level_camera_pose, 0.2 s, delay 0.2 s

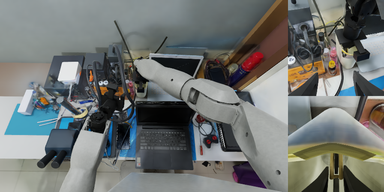R -7 824 493, -1 100 9, -100 -1 2, 21. L -113 645 324, 26 47 84, 96 -1 -29, 50. Base. Head 0 64. Camera 918, 2 90 43, 100 -2 0
R498706373499600509400499502021 L472661331526547584596499471050 B500500500 E500500

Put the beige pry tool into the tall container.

R498706373499600509400499502036 L472661331526547584596499471049
